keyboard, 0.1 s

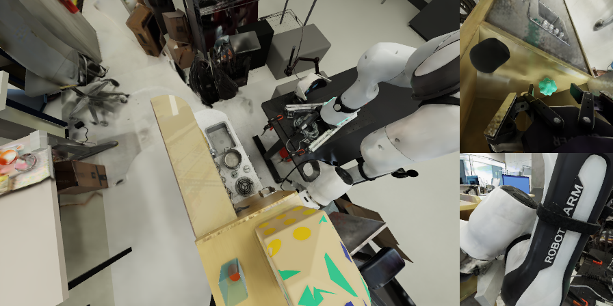R 266 697 -146, -36 74 -57, 85 1 -53, 71. Camera 986, -1 96 27, 100 1 0

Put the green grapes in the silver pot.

> a3 f3 s3
